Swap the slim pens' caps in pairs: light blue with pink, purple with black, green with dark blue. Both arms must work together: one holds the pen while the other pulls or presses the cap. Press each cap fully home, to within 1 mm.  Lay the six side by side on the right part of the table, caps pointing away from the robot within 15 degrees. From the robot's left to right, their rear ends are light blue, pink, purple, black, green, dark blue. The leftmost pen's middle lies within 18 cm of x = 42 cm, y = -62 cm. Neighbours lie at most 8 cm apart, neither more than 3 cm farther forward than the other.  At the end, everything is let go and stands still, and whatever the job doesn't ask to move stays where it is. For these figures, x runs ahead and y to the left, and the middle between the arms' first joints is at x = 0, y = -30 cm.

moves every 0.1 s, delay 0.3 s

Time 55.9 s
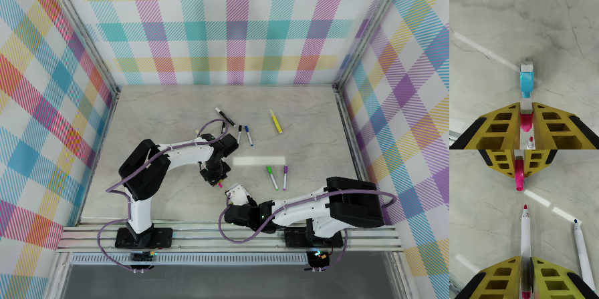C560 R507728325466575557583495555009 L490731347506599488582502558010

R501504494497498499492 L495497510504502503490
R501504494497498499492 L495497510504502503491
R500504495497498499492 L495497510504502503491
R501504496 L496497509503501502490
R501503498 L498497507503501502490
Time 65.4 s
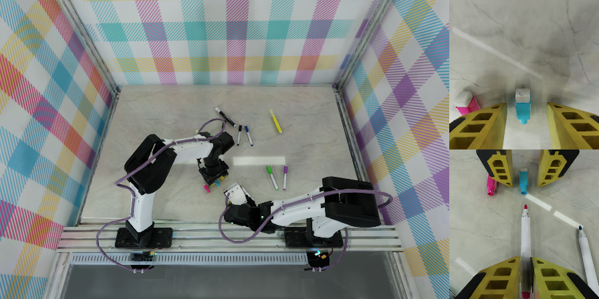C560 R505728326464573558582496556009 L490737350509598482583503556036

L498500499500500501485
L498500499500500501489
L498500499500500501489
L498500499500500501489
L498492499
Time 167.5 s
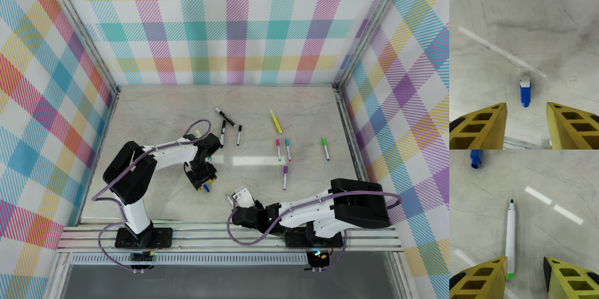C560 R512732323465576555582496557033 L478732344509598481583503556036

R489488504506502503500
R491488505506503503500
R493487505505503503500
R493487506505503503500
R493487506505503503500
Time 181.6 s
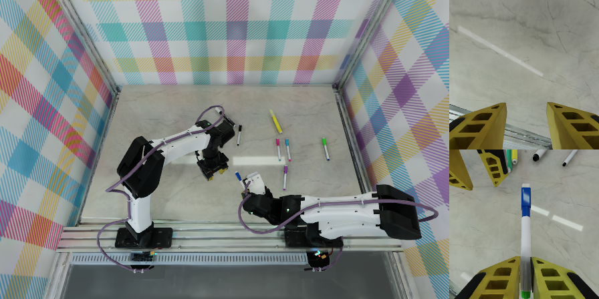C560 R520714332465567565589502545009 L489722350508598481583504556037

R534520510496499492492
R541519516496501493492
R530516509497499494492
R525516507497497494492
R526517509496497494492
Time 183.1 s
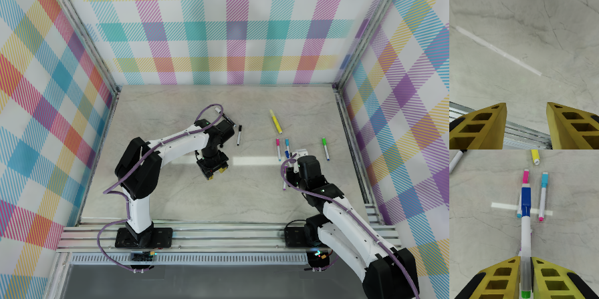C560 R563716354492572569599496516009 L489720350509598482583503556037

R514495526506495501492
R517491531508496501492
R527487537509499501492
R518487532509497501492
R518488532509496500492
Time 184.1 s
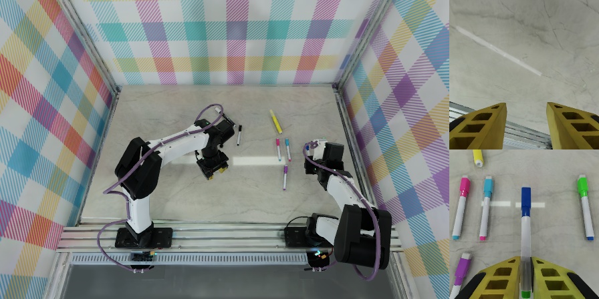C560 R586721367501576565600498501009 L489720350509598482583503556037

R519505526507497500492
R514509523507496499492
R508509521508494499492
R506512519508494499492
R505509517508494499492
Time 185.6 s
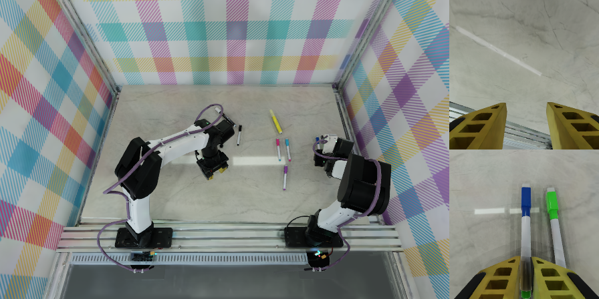C560 R600732379505573568600497496009 L489720350509598482583503556037

R495507498502495501492
R494507498502495501492
R494507498502495501492
R495506498501496501492
R497502500501497500492
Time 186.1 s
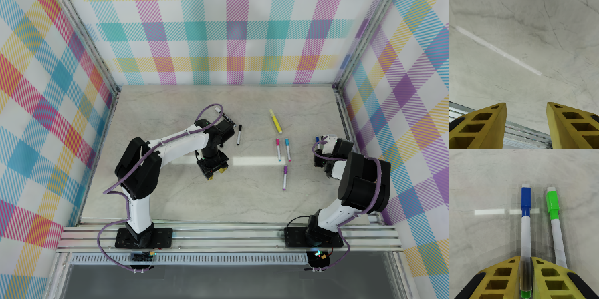C560 R600733379505572569600497497009 L489720350509598482583503556037

hold
hold
hold
R500502498
hold
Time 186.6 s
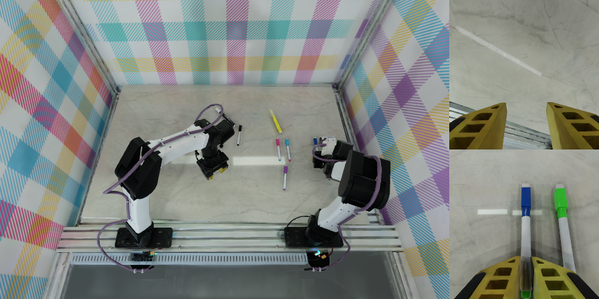C560 R599734379501571570600497501009 L489720350509598482583503556037

hold
hold
hold
R500500500500501500514
R500500500500501500511
R500500500500501500509
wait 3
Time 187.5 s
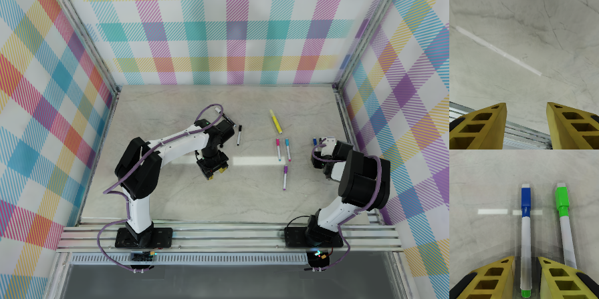C560 R599735379501572570600497501020 L489720350509598482583503556037

R501492500 L503498495500500500506
R500485500 L506495490500500500506
R494473494 L510492483
R487462489500502500500 L512488479
R486465489 L509487482
R477479480497504501515 L506486485
R472494471493506502515 L504484487
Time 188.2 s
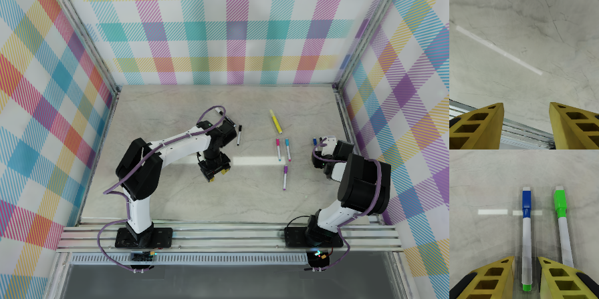C560 R598730378501570571600497501020 L491720348509598482583503555042

R467498464493507502508 L504484486
R479500472494507502500 L502485488
R482504472494509501500 L499487491
R480508470494510501500 L497488494
R472509464494510501500 L497489495
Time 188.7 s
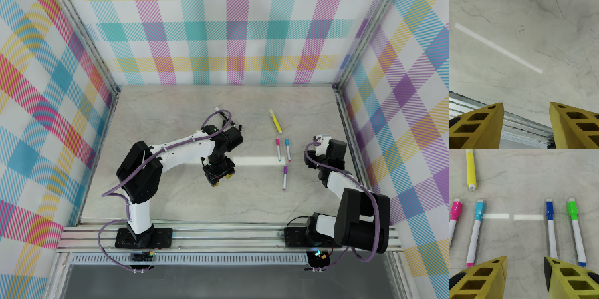C560 R587720373501568573600497501034 L495718343509598482583503555042

R482506472496509500500 L496489495
R486506472496511500500 L496489495
R485507470496513499500 L497490495
R477507465496512499500 L498494496
R488505472497512498500 L500498498
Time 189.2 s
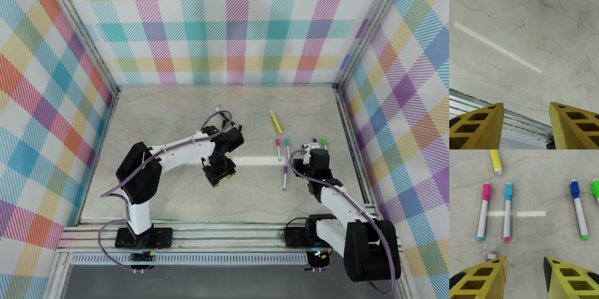C560 R575721364502570572600498498034 L495717342509598482583502556042

R497509474497514497500
R501512476497515497500
R496513476498512497500
R499511480498512497500
R504509484499512496500
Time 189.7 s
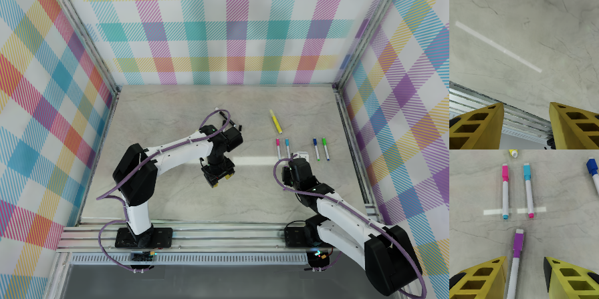C560 R564723355504571570600499494034 L495715341509598482582502557042

R509505489499511496500
R510504491500509496500
R509504492501508496500
R506505492500506495500
R507507491500505495500
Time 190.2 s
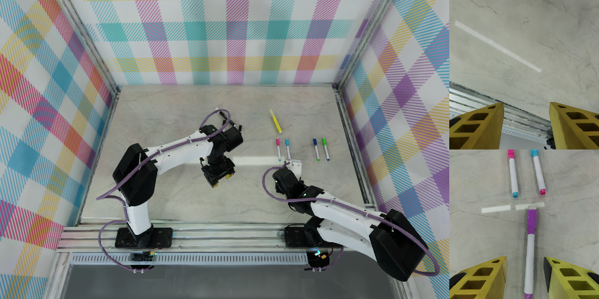C560 R559727349508573568599500488034 L495715341509598482582502556042

R507506493500505495500
R506505493501505496500
R506502495501504496500
R507499498502504496500
R509498499502504496500
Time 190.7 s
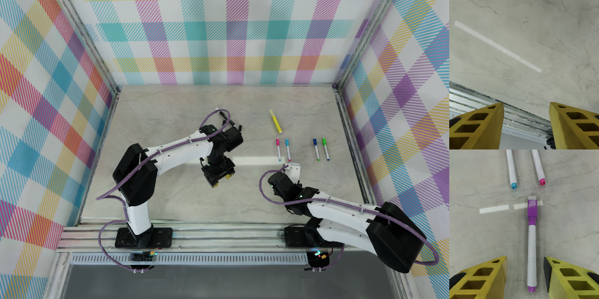C560 R557729347510574567599499486034 L495715341509598482582502556042

R509498499502503496500
R508497499502503496500
R508497499502503496500
R507497499502502496500
R506499499501502497500
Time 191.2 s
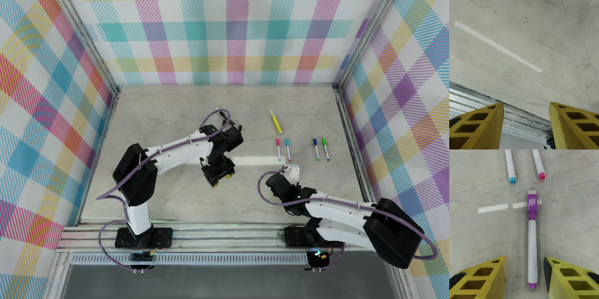C560 R557730346512574566599499484034 L495715341509598482582502556042

R505500498
R503500498
R502501498
hold
hold
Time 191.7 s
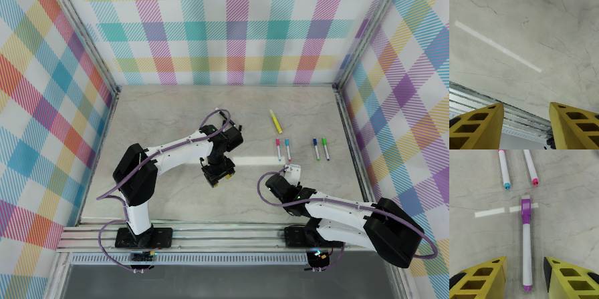C560 R559730346515572568598497481034 L495715341509598482582502556042

hold
hold
R499505500
R499508500
R499510501
R496509504
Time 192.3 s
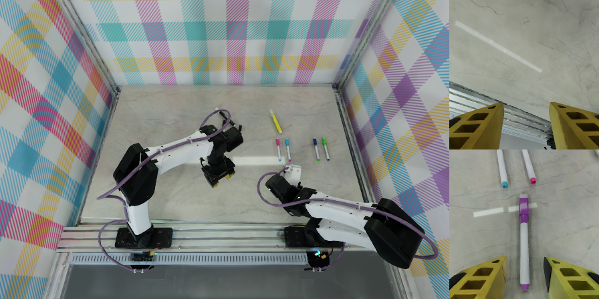C560 R559730346516572568598496481034 L495715341509598482582503556042

R494507506502500503500
R493506507502500503500
R493504506502500503500
R493502506502500503500
R494500506503500504500
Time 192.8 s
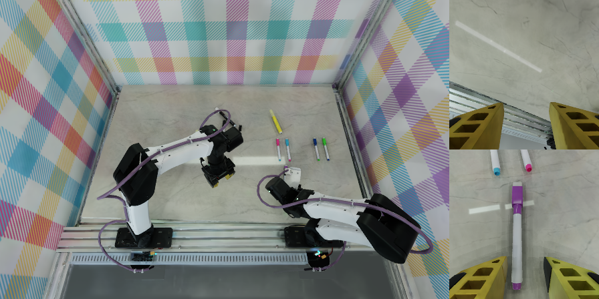C560 R561734344518573566598493482034 L495715341509598482582503556042

R495500505502500503500
R495500504502500503500
R496499504
R496500503
R497500502
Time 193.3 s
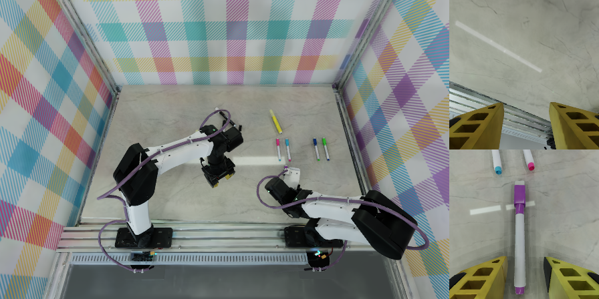C560 R560735345517573567598494481034 L495715341509598482582503556042

R498501501
hold
hold
hold
hold
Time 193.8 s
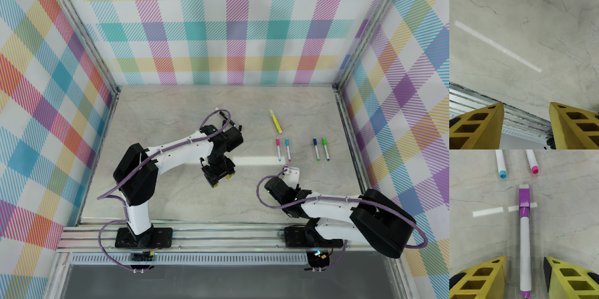C560 R559735346516572568598496481034 L495715341509598482582503556042

R500501499499499500466
R500501499499499500466
R500501499499499500487
R500500499499500500492
R500500499499500500492
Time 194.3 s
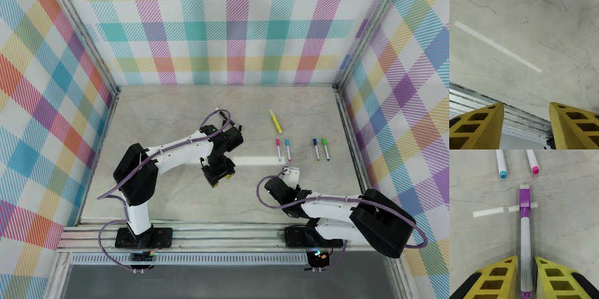C560 R559735346516572568598496481011 L495715341509598482582502556042

R500500499499500500492
R500493499
R500486499
R493474497499497500492
R485463497500494499492
R485467497500494498492
R479475491499491497492
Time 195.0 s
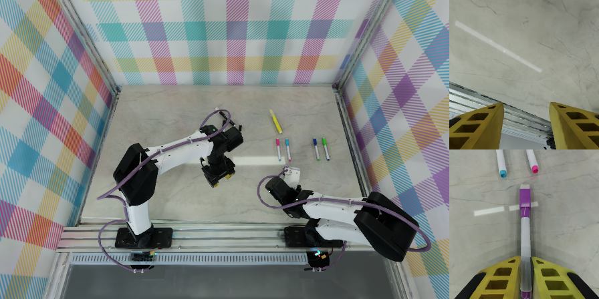C560 R559733345515572568598497482009 L495715341509598482582502556042

R476482485498489496492
R472481485499488497492
R467483488501488498492
R465489488502488498492
R467493489502488498492
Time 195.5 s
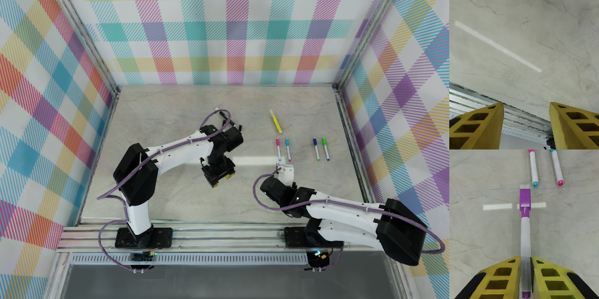C560 R549724343504573568600497497009 L495715341509598482582502556042

R465492490503488500492
R459489492504487502492
R456489493505487504492
R452489493505486505492
R449489492504485505492
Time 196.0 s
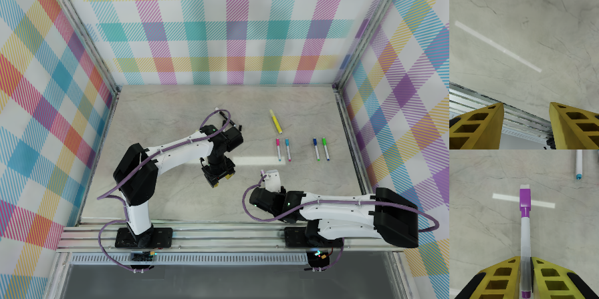C560 R537724336493575565598493518009 L495715341509598482582502556042

R449488492504485505492
R446488490503483505492
R445489488503482505492
R448489489503483505492
R452488490502485505492 L499509500
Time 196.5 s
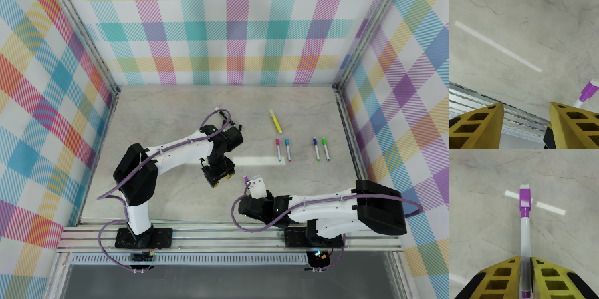C560 R523725331481575564593493536009 L495715341509598482582502556042

R456487491502486506492 L499519500
R466492493502490505492 L499527499
R475497495502493505492 L497531497
R482500498502496504492 L497527498
R485502499502497504492 L498521499
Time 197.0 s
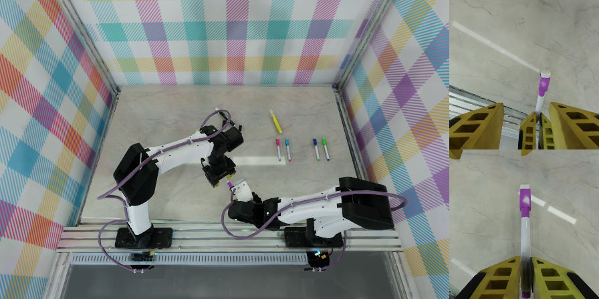C560 R510725327469575559585494552009 L496717342510598483583501556042

R488504498502498503492 L498517499
R491506498502498503492 L497516498
R493505498501499502492 L496514497
R493502498 L495514497
R492499498501499502492 L495514497
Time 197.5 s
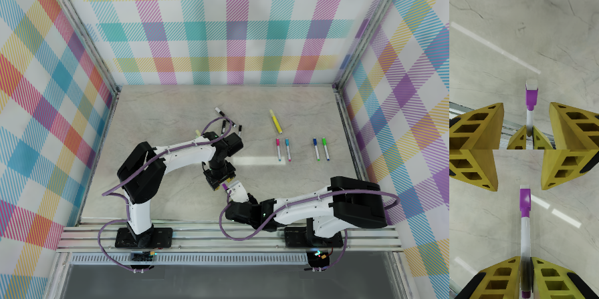C560 R507727327466574558583495555009 L496724342510598483583501556042

R493498498502499503492 L495515496
R493498498502499503492 L494513496
R493499498 L494510496
R496499499 L494507496
R498499501 L494507496
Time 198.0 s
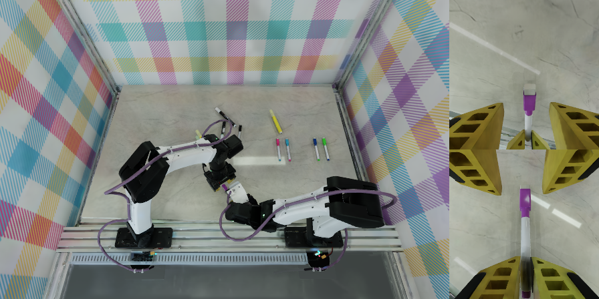C560 R506728326465574558583496555009 L496728342511598483583501556042

R500499502 L493507496
R501499502 L494505496
R501500502 L497503498
R502500502 L499501500
L499501500
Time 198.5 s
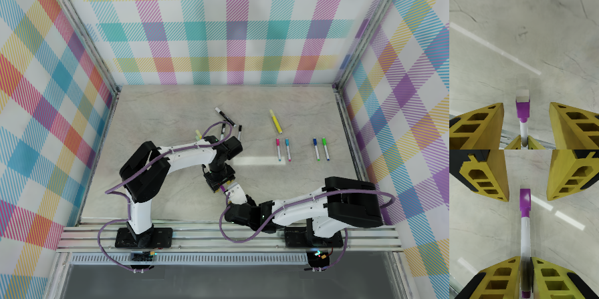C560 R505728326463572558583497556009 L495729341510598483583502556042

hold
hold
hold
hold
hold
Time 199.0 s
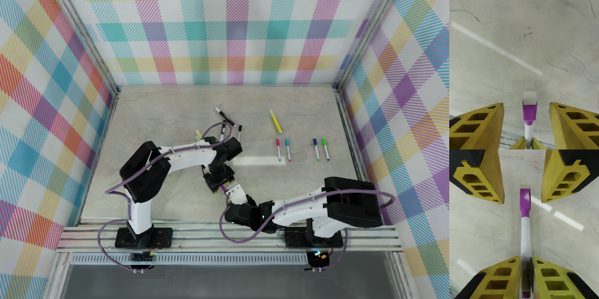C560 R505728326463572559583497556009 L495730341509598482583502556042

L500500500500500500460
L500500500500500500460
L500500500500500500480
L498500499499500501489
L498500499499500501489
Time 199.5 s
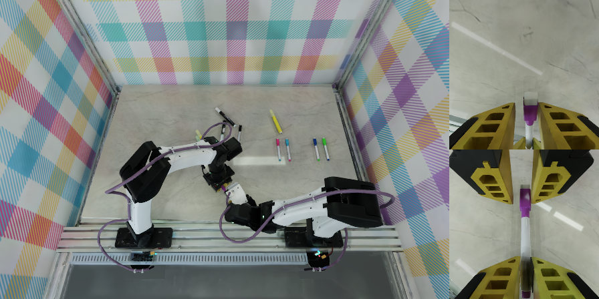C560 R505728326463572559583496556009 L495730341510598482583502556016

L499500499499500501489
R502501499499500499492 L496500504501500502490
R503502497498500498492 L492500509503500503490
R504502495497500497492 L489500514505501504490
R505503494496500497492 L486500518506501505490
R505503494496500497492 L487499517506500505490
R506504492495500496492 L485499521507500506490
R506504491495500496492 L483499524508500507490
R507504491494500496492 L481499526509500507490
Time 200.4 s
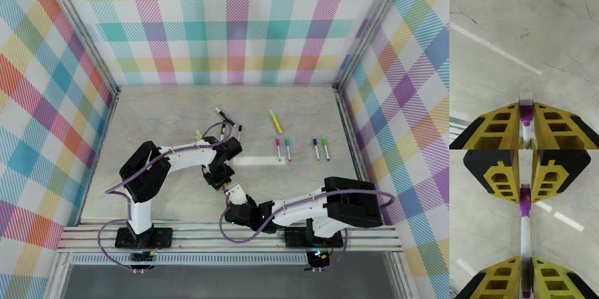C560 R505728326463572559582496556009 L495730341510598483583501556011

R507504490495500496492 L482499525509499507490
R506503492495500496492 L486498520508500506490
R501500492495500499492 L490497515506502505490
R500499492495500500492 L491497514506502505490
R499498491494499500492 L491496515506502504490
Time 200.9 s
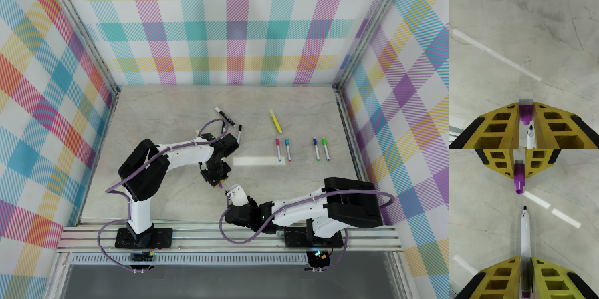C560 R507729325466574558583494556009 L491731347507599487582502558011

R497498492495499501492 L493496513505501504490
R496497492495499501492 L495495512504501503490
R495496493495499502492 L496495509504501502490
R495496493495499502492 L497495509504501502490
R494496493495499502492 L498494509504501502490
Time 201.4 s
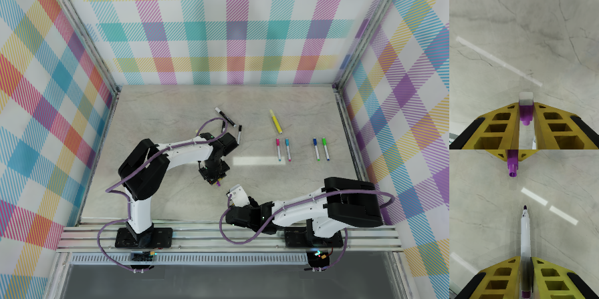C560 R509730325469576557583492556009 L489731349504599490582503557011

R494495494496499502492 L498494509504501502490
R494495496497499502492 L499494508503501501490
R497497498 L499496505
R499499499 L499498502
hold
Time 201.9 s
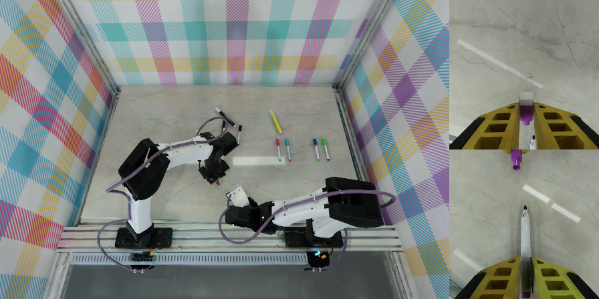C560 R508730323468577555583495556009 L489731350502600492583503556011

hold
hold
hold
R499504501502501502492 L501504500498500498490
R499507501504501502492 L501508500495500496490
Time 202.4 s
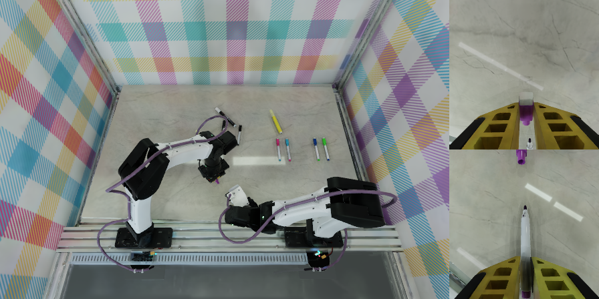C560 R507729322467578553582496557009 L488730351501600493583503556011

R500510501504500503492 L501511499494500495490
R502511502505501502492 L503511498494500496490
R506514504505502500492 L505512495494500495490
R505514505506502500492 L507513495493500494490
R505515505506502501492 L507514496492500493490
R506515505507502501492 L507516496492500493490
R505512505506502501492 L508513496494500493490
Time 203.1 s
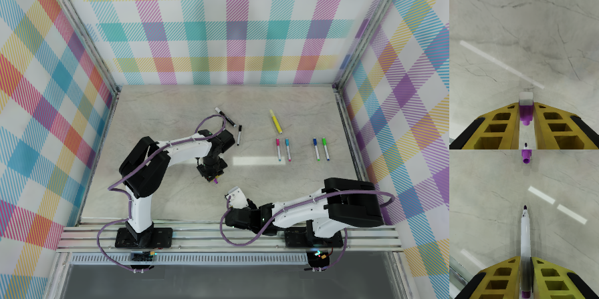C560 R506730321464576554582498558009 L486732352502599490583504556011

R504508505505502501492 L508509495496500493490
R505506506505502501492 L508507495497500494490
R506506505504502500492 L506507495497500495490
R508508505504502499492 L505507495497500496490
R508508505504502498492 L504507495497500496490
